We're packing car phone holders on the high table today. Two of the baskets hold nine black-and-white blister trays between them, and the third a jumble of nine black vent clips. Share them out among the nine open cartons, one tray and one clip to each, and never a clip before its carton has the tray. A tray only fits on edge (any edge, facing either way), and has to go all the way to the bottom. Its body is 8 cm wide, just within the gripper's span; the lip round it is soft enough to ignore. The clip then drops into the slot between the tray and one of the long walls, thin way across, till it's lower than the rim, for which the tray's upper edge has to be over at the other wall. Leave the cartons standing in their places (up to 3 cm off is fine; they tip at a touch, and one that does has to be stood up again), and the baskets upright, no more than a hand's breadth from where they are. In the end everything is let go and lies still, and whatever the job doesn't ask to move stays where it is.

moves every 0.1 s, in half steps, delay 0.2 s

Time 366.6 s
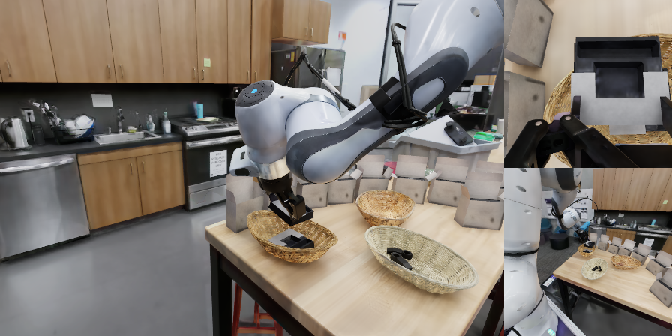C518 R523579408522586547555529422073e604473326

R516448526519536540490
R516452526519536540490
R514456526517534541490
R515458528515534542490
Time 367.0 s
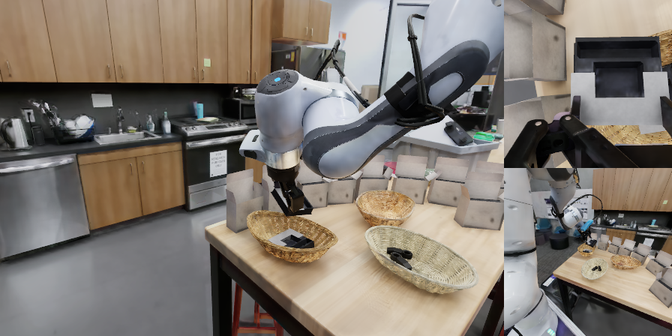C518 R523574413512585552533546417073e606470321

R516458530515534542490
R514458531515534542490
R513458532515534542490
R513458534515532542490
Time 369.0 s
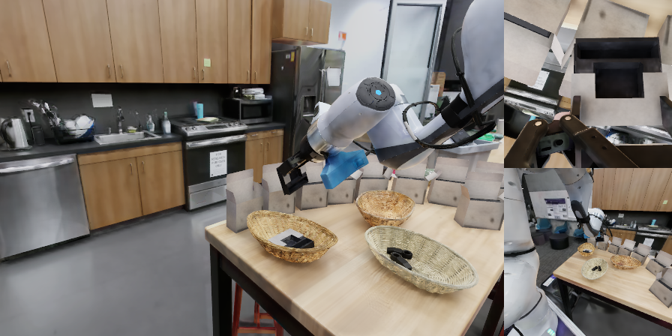C518 R529561437469562572419523446073e613470322

R487472543503512530490
R488470541503510530490
R487470534503506523490
R486470533504506520490
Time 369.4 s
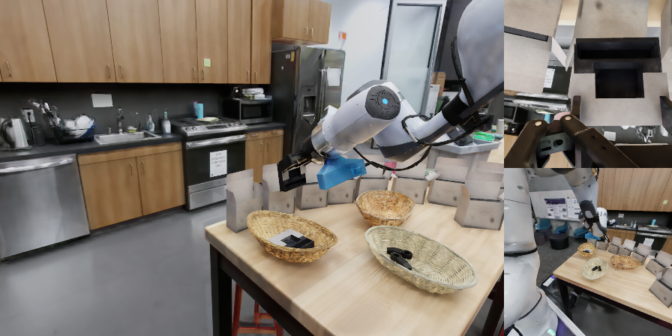C518 R530561440465558573413509451073e614471326

R486468533503506519490
R486468528506504515490
R486468525506502511490
R487470523507500505490
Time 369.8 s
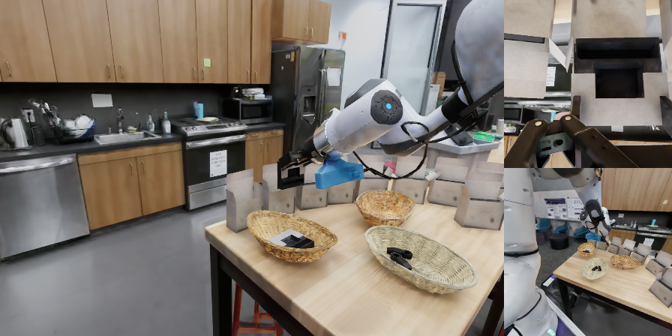C518 R530561442463556574411501454073e615472328

R486470521506500503490
R488470520508500502490
R488470520508500502490
R492474518505500502490
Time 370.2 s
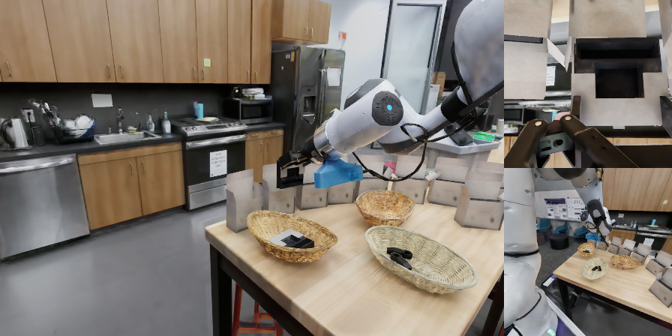C518 R529560443462556574411499454073e616472329

R496484514
R498494508
hold
hold
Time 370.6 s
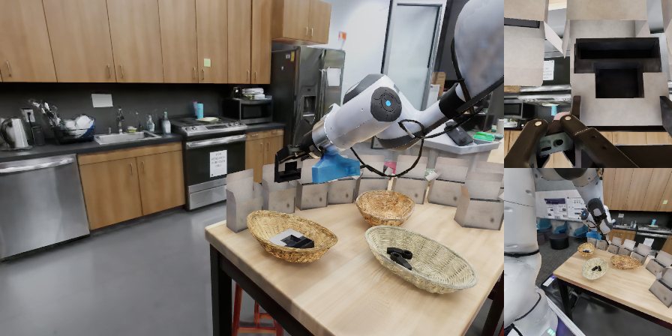C518 R528557445461553575411499454073e616473329

hold
hold
hold
hold
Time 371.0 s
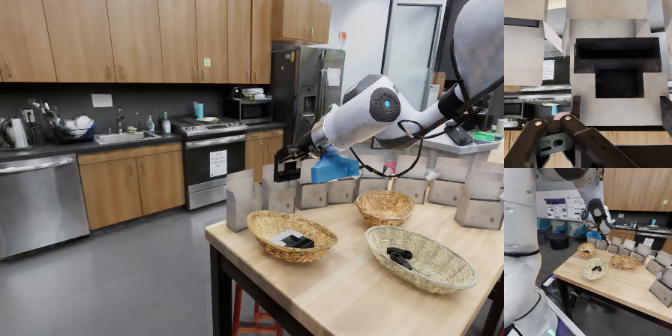C518 R528557445461553575411499454073e616473330

R496504514502502499490
R489508526
R477514546504502503490
R466520564505502504490
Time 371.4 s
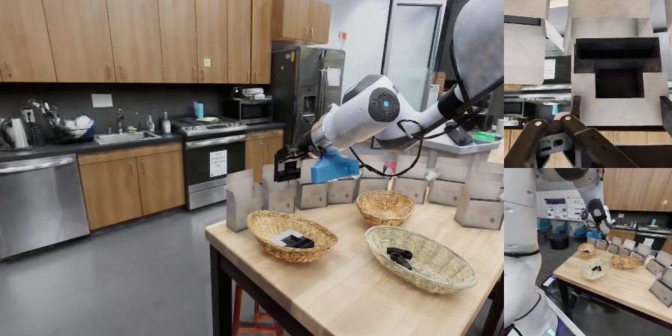C518 R528557446462553576411500455073e616474331

R462528565503502505490
R461536559
R470544541
R477548526
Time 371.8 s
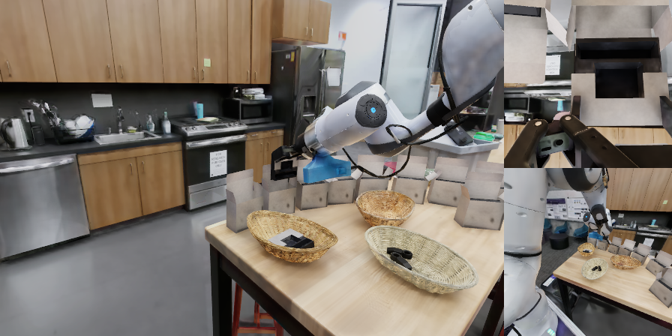C518 R525560455463551578410500457073e617478338

R484548513498498501490
R485546506
R488542502499496498490
R488538499
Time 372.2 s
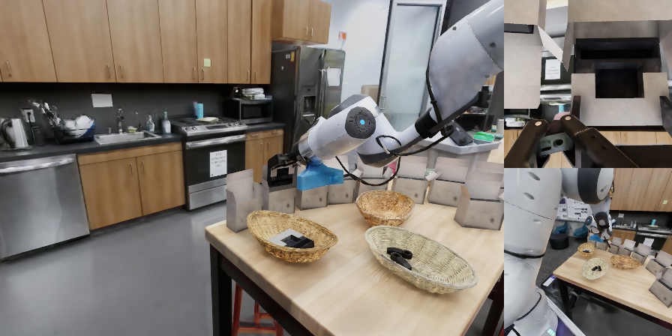C518 R524568457464553577409499458073e617482344

R490536498499496498490
R491536500499496498490
R493534499496498497490
R496532500496498497490
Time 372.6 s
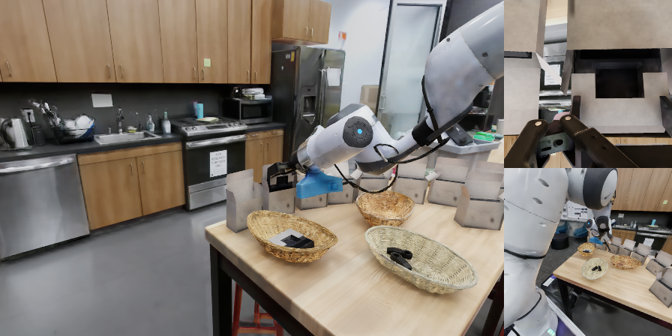C518 R524574457464555575409499458073e618485348

R496522502
R499520503496498497490
R504520503
R503518501495498496490
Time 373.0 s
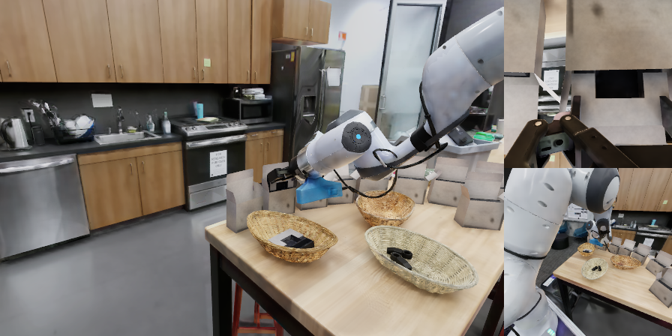C518 R524578457464556574410499457073e618486349

R502518495495498496490e484500500
R502518490494498497490
R501514488495498498490
R500510487495498498490
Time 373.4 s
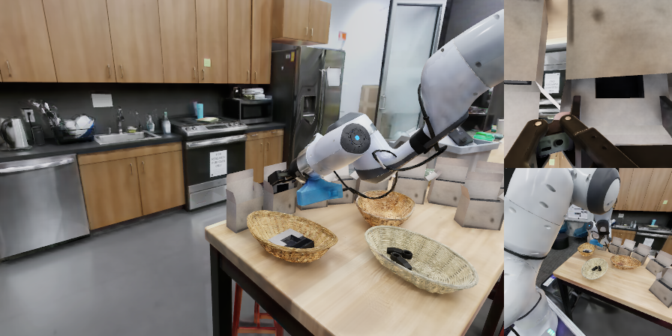C518 R525580457465558574410499457073e618487350

R500508484495498498490
R501506486
R501504486
R501504486
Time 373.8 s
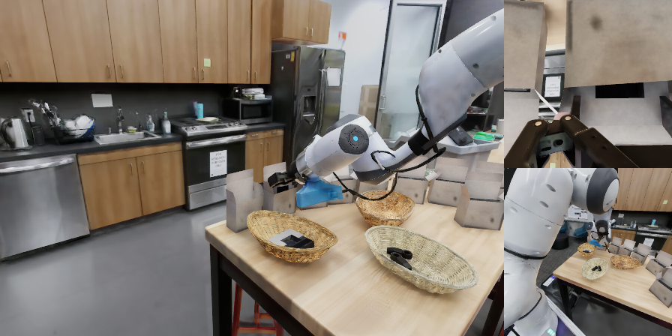C518 R524581456466559573409499458073e617487350

R501502486
R501502486
R502500490
R503496494
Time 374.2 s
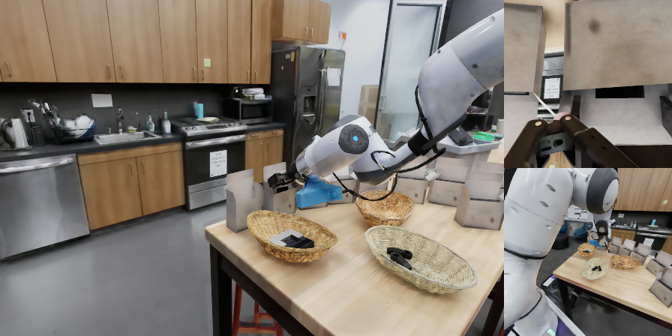C518 R524582455465560572410499457073e616487350

R503492496
R503494496
R503496496
hold
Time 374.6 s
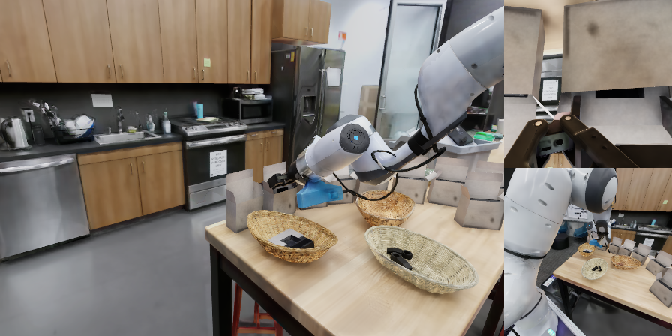C518 R524581455465560572410499456073e616487349

hold
hold
hold
hold
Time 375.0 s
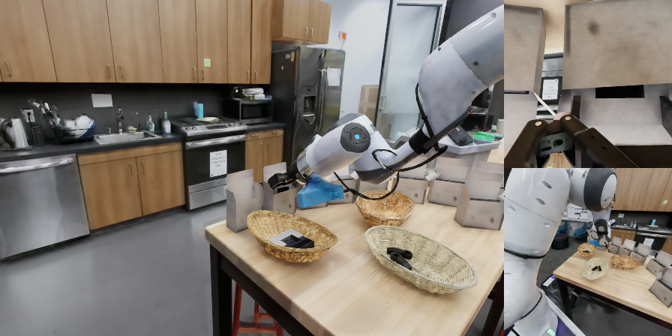C518 R525581454465560572410500456073e616486348

hold
R499502503500500500514
R499502503500500500509
R499502503500500500509
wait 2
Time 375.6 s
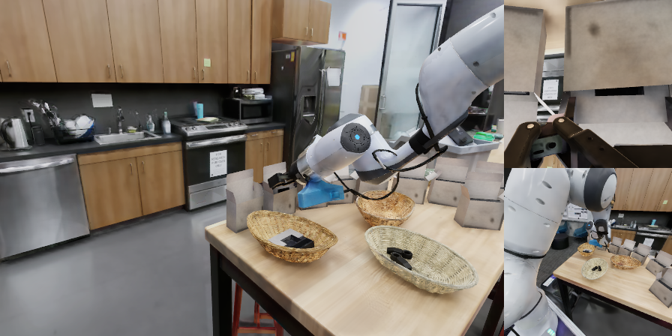C518 R525581454465560572410500457081e616486348

hold
hold
hold
hold
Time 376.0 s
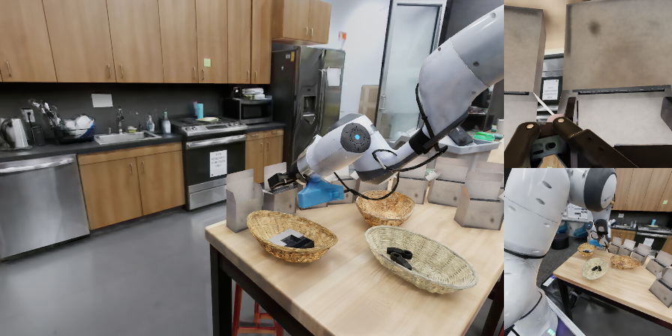C518 R525581454465560572410500457081e616486348

hold
hold
hold
hold
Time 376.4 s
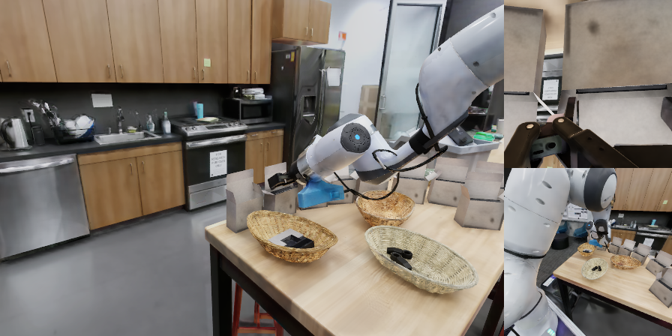C518 R525581454465560572410500457081e616486348

hold
hold
hold
hold
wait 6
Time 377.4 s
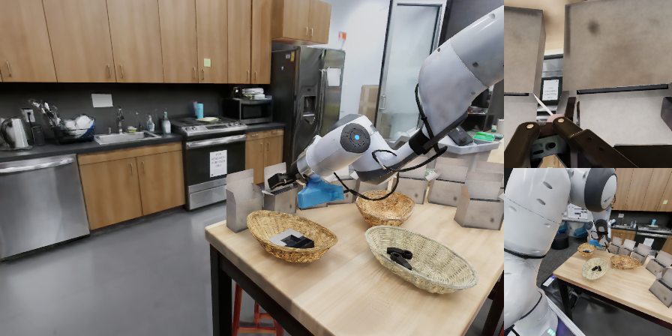C518 R524582455465560572410499457081e616486348

R502490495
R506482490
R513466477499502498500
R521448466498502496500
R539434445495508487460
R560426429492512477460
R578432417487520468460
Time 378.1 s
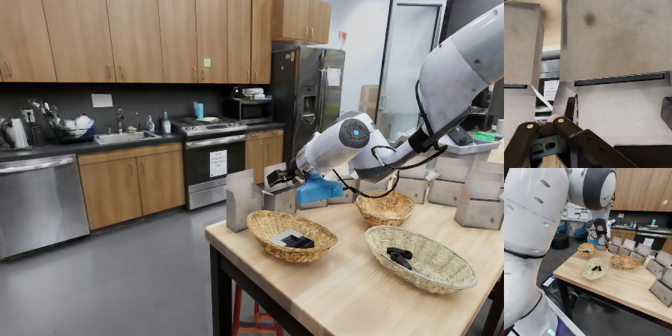C518 R524577454466562571409498458079e615483345

R572448423491516471460
R587460417487522464470
R602474411478526459479
R614480403468528458489
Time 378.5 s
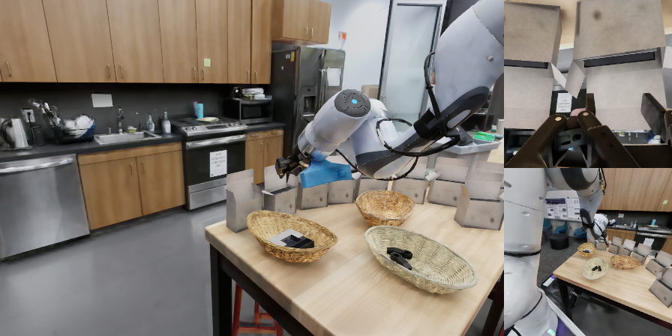C518 R530568446479570569406506465040e613474332

R614480396459524465500
R594486413469516476500
R598486416464512483500
R603494413451510492500
